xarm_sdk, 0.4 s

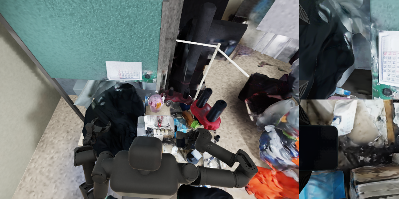R 274 -290 24, 1 20 -98, 100 -2 0, 79. L 373 343 188, 94 -24 -26, -25 -97 0, 94. Camera -129 -23 1232, 56 2 -83, 6 -100 1
right.set_servo_cartesian([274.2, -289.7, 23.8, 179.9, -11.4, 88.6])
right.set_gripper_position(710)
left.set_servo_cartesian([372.6, 342.9, 188.1, -179.6, -75.1, -14.8])
left.set_gripper_position(850)

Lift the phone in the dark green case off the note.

right.set_servo_cartesian([277.1, -298.9, 23.6, 179.8, -11.4, 88.4])
right.set_gripper_position(600)
